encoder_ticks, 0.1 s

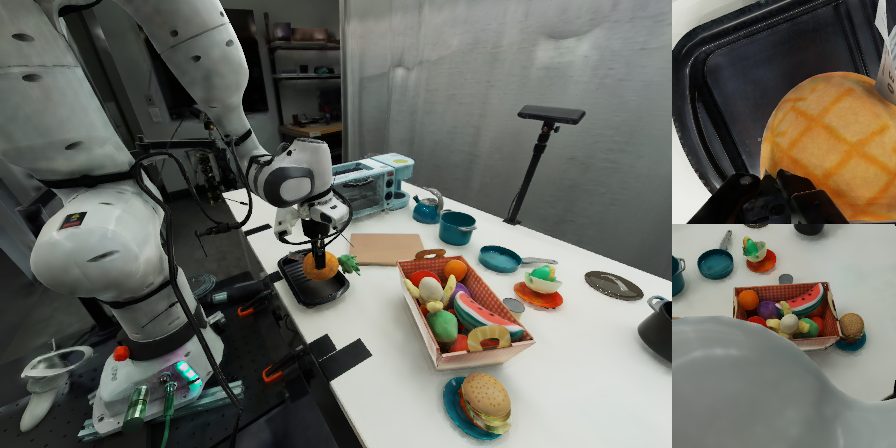R joints -7 -4 16 -163 3 158 30, 349 53 67, -4 1 -100, 41 91 -1, 44. Camera 109 -453 518, 45 75 -49, 84 -54 -5
1971,2000,2226,190,2086,3851,2389,44

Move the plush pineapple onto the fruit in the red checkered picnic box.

1959,1769,2212,219,2140,3613,2463,5
